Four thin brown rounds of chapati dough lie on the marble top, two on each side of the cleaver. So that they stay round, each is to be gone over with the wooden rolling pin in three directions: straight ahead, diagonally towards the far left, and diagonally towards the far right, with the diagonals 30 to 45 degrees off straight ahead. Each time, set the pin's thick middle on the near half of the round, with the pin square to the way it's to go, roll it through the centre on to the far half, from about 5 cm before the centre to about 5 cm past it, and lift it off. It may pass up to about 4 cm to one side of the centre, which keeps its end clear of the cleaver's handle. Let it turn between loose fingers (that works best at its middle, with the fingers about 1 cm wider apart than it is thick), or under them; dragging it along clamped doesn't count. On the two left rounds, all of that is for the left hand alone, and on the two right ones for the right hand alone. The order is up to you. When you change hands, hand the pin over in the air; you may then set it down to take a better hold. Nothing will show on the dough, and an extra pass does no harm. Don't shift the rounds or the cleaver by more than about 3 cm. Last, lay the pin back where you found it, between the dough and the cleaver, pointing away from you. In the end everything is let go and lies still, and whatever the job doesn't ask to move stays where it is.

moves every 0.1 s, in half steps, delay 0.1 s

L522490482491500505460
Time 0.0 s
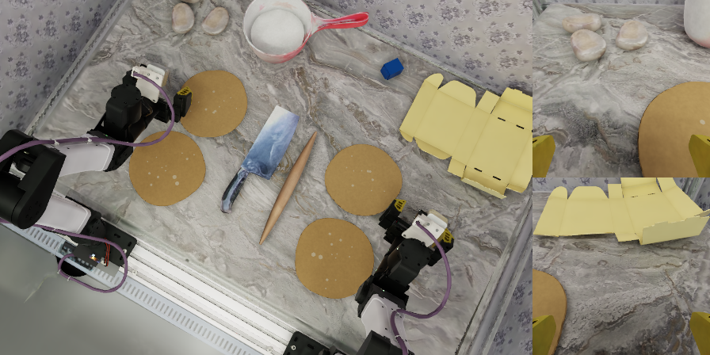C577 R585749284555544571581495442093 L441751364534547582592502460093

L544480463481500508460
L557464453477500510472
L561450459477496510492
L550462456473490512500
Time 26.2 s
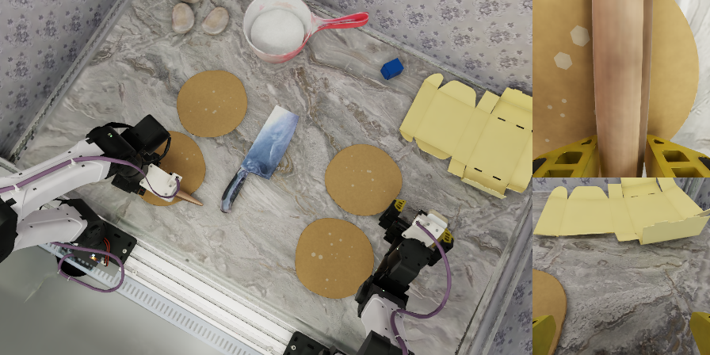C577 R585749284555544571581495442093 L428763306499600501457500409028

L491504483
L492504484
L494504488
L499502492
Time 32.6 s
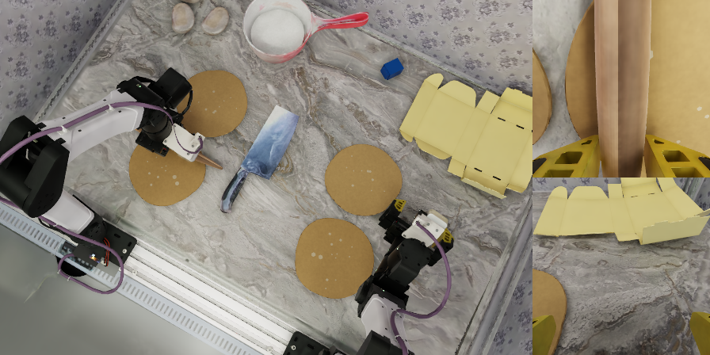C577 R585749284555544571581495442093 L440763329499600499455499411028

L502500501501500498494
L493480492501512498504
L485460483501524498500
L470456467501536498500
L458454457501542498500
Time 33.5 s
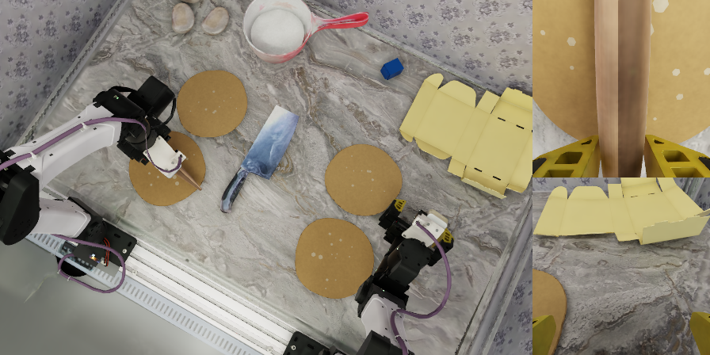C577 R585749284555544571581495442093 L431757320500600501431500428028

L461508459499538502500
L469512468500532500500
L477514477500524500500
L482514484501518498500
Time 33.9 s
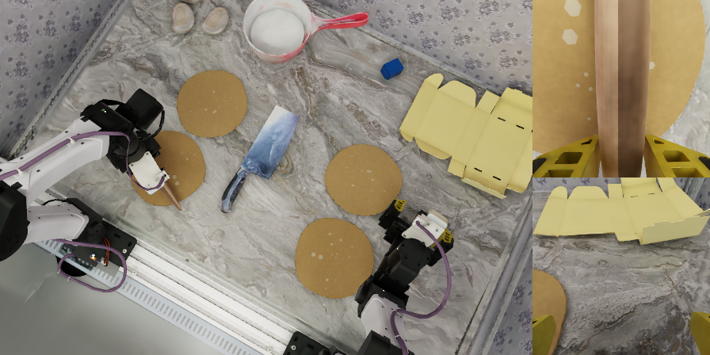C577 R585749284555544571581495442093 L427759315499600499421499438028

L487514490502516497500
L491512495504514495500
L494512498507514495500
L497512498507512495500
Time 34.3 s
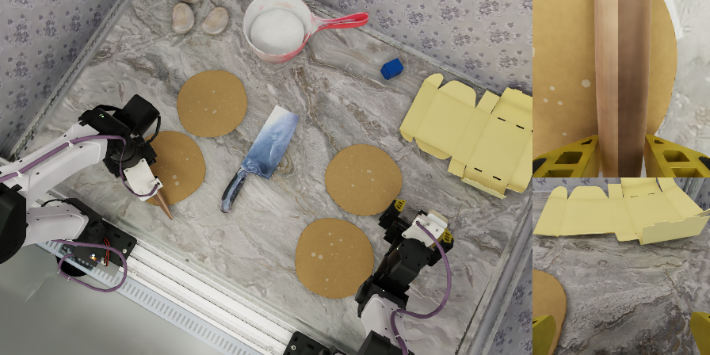C577 R585749284555544571581495442093 L424762312497600497417496445028

L498508499507510495500
L502504504507506495500
L502500507507504495500
L502500507507502495500
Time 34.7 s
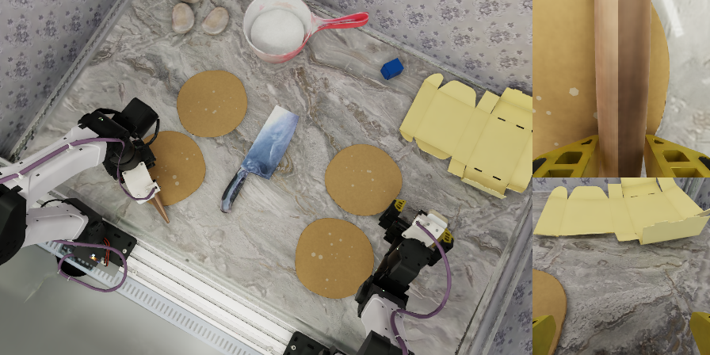C577 R585749284555544571581495442093 L423763312498600497415497447028

L502500504507502495500
L502500504507502495500
L502500504505502497500
L502500504
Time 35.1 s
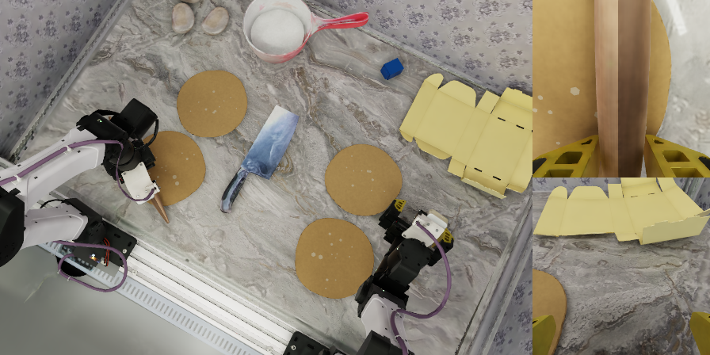C577 R585749284555544571581495442093 L423763312499600499414499448028

hold
hold
hold
hold
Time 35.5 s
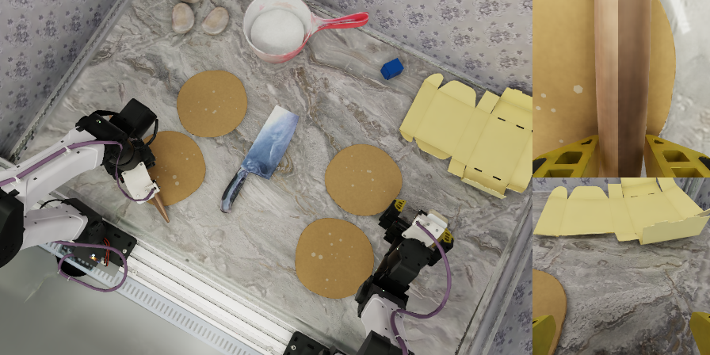C577 R585749284555544571581495442093 L424763312500600500414500449028

hold
L511498506501498498514
L523496513501498498512
L543496523501500498508
L559496531501502498500
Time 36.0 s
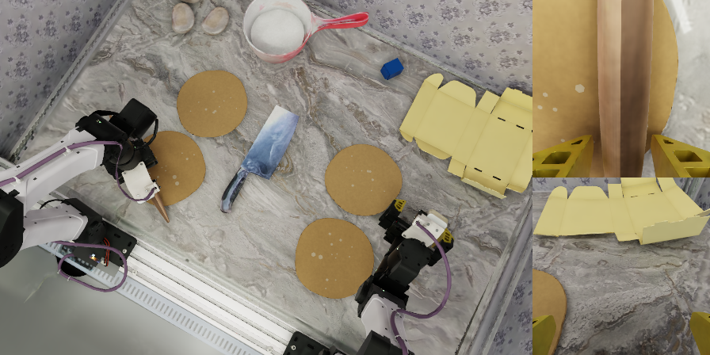C577 R585749284555544571581495442093 L424763313500600500414500449039

L579496545
L589496549
L584496546
L573498540500494497500
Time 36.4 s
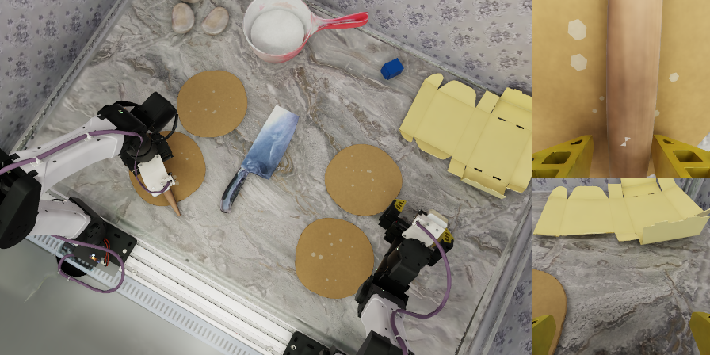C577 R585749284555544571581495442093 L435763318499600501412500452039

L562500531500494497500
L551502525
L546502519
L542502515
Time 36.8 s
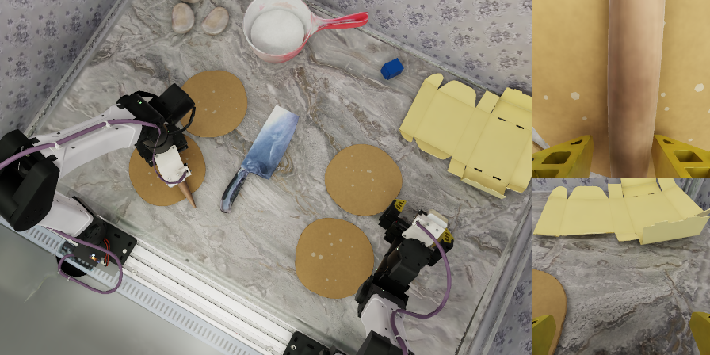C577 R585749284555544571581495442093 L441762322500600501413500451039

L539502512
L534502512
L533502510
L529504512497500500500
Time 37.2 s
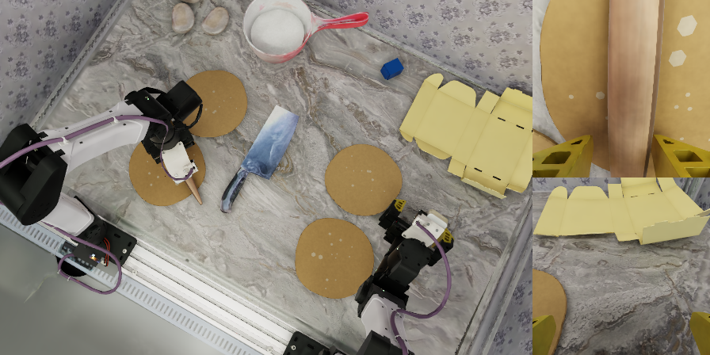C577 R585749284555544571581495442093 L444762324500600502413501451039

L523508513
L520508510
L518506506
L516504505
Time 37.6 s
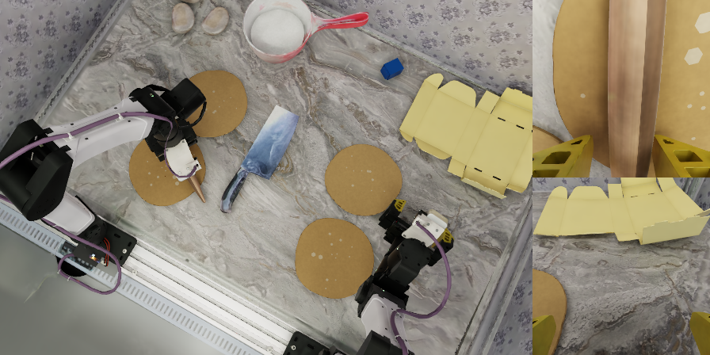C577 R585749284555544571581495442093 L446763325500600501413500451039

L516504505
L516504505
L516504505
L513502503
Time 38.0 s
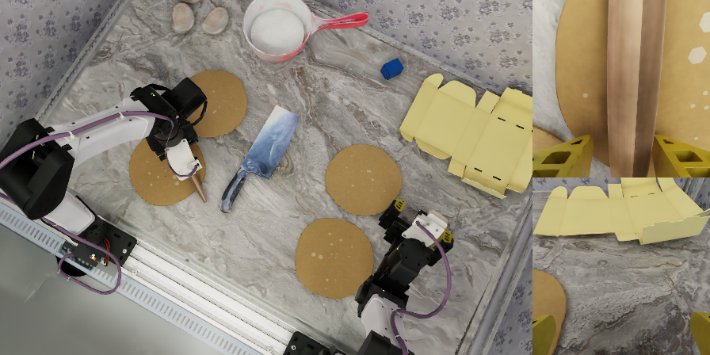C577 R585749284555544571581495442093 L446763326499600501413500451039

L508502499
L505500497
L504502498
hold
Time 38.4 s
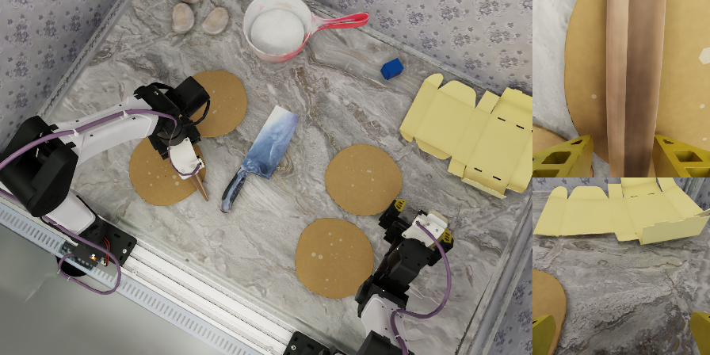C577 R585749284555544571581495442093 L447763326499600501413500451039

hold
hold
hold
L501498498498500499482
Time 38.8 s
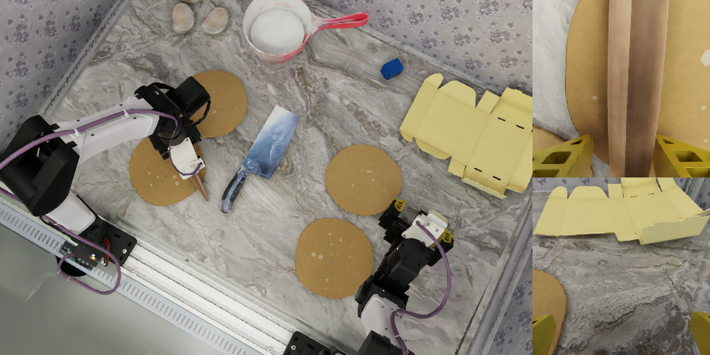C577 R585749284555544571581495442093 L447763326499600501413500451039

L501498498498502499482
L503498500498502499490
L500500500500502500494
L499500502500502500494
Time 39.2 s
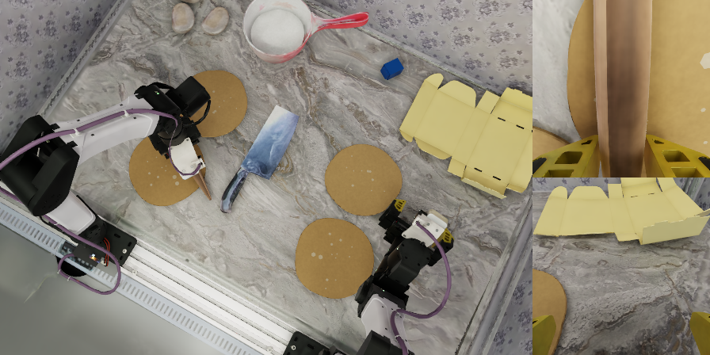C577 R585749284555544571581495442093 L448763326500600500413500451028

L497500500500502500494
L495476519500500500504
L494450536500498500500
L490450561499496502500
L477466571496496505500
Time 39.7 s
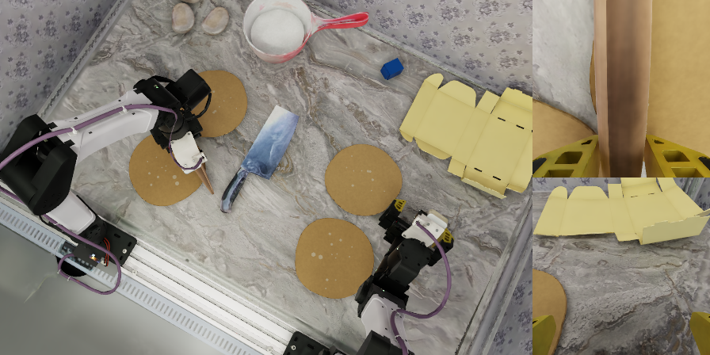C577 R585749284555544571581495442093 L451757333504600504414505450028

L468492544490498510500
L467514532489500511500
L472520526490502510500
L476522534492502507500
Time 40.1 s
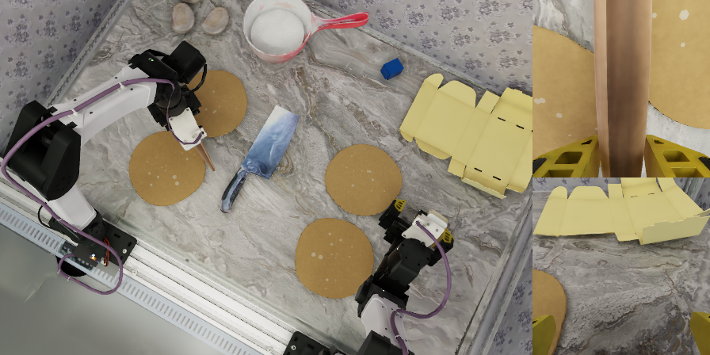C577 R585749284555544571581495442093 L449757342502600503415503447028

L477516525495502506500
L493512515496504505500
L504510508498506503500
L509510507498506503500
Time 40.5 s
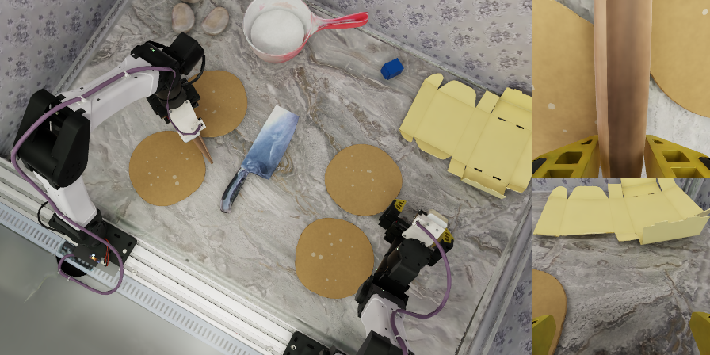C577 R585749284555544571581495442093 L448759346501600501415501447028

L509510505498506503500
L512510504498506503500
L513510503499506502500
L512510501499506502500
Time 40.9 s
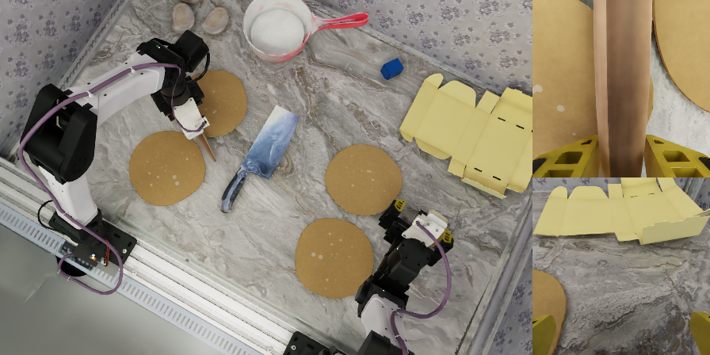C577 R585749284555544571581495442093 L450761348501600500414501448028

L512510501
L509506505
L506504502
hold
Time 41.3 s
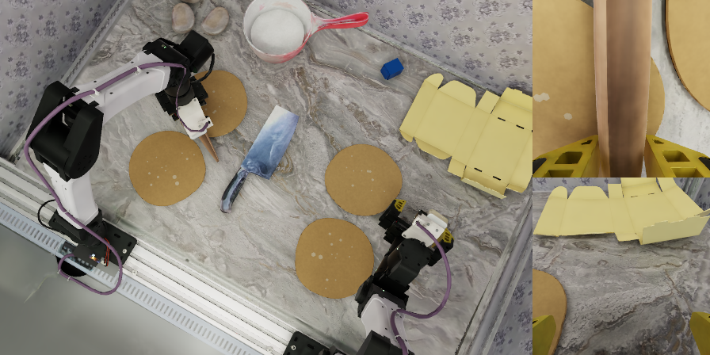C577 R585749284555544571581495442093 L451762348500600500414500449028

hold
hold
L502504504499502502514
L501506508499500502512
L519506518499502502508
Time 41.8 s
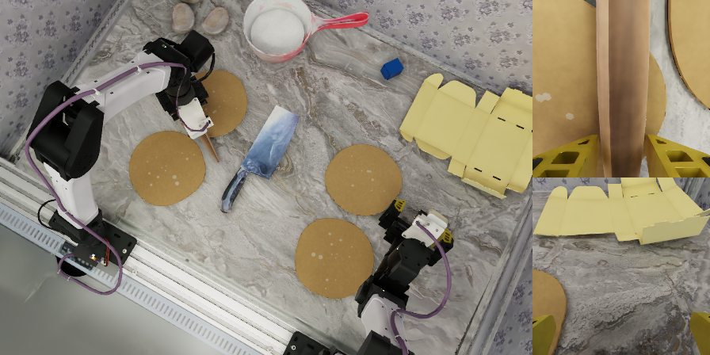C577 R585749284555544571581495442093 L452762349501600500414501450039

L535506523499504502500
L558504530
L566504529
L541504512493500505500
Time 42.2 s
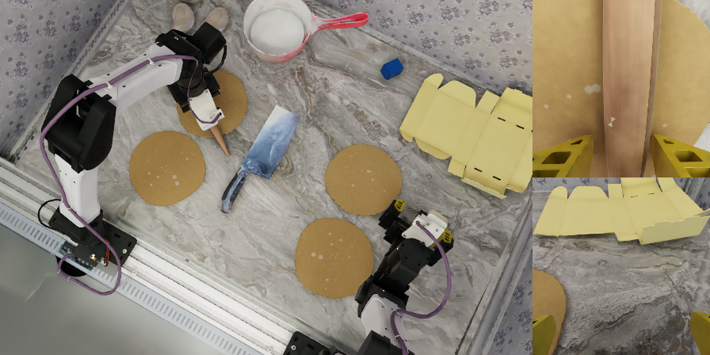C577 R585749284555544571581495442093 L460762355502600503412503452039

L531506506492498507500
L523508500491496508500
L526508503491494508500
L517508498491494508500
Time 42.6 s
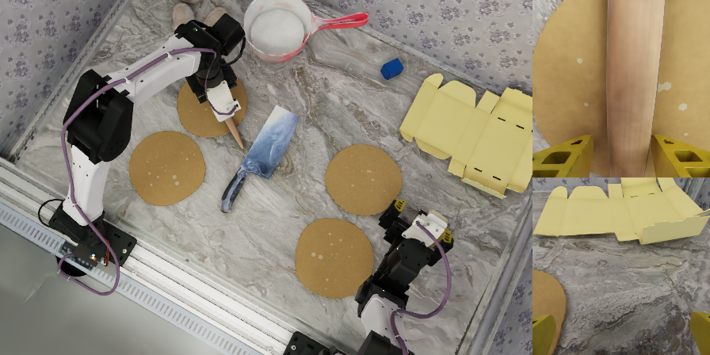C577 R585749284555544571581495442093 L469762360504600504411505454039

L509508495490494510500
L505508494490494510500
L503508492490496510500
L500510490491496508500
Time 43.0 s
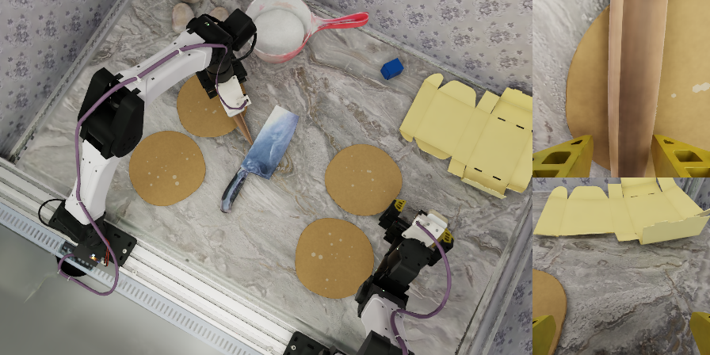C577 R585749284555544571581495442093 L474762363503600504411504454039

L499510489491496508500
L500510490491496508500
L501510493491496508500
L502510491492496507500
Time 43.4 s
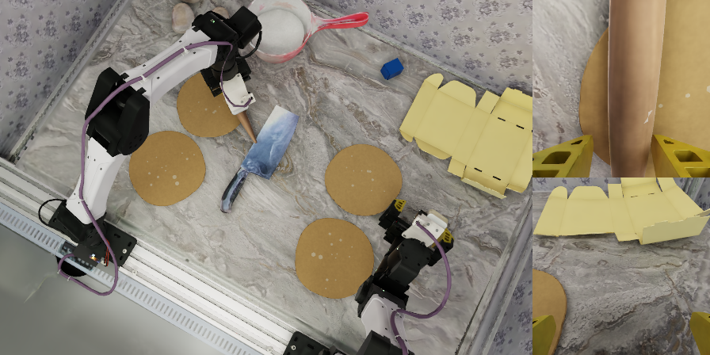C577 R585749284555544571581495442093 L476761364503600503411504454039

L493510487491496508500
L488510483491496508500
L487510484492494507500
L487512484492494507500
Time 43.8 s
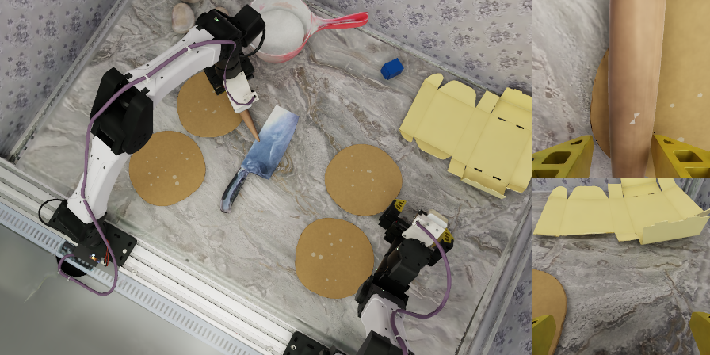C577 R585749284555544571581495442093 L477761365503600503411504454039

L487512484492496507500
L487512484492496507500
L487512484492496507500
L490510487495498506500
